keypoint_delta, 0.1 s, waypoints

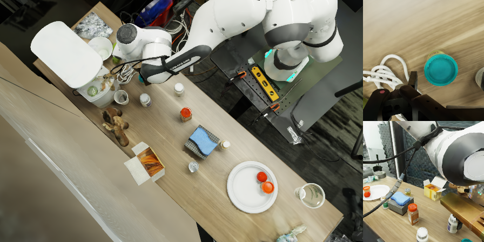R -161 1069 413, 3 100 0, 39 -1 -92, 75. Camera 1165, 0 98 19, 100 0 0

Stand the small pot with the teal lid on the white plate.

R495529499495499505499500496
